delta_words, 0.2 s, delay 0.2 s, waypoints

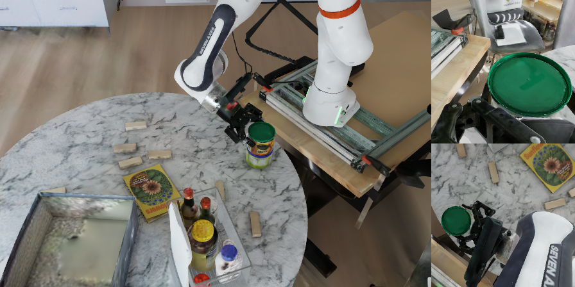R 148 909 878, 77 42 -48, -53 0 -85, 89. Camera 1018, 0 73 68, 100 0 0

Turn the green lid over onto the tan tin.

R left 20 up 1 away 11 tipnear 2 tipright 3
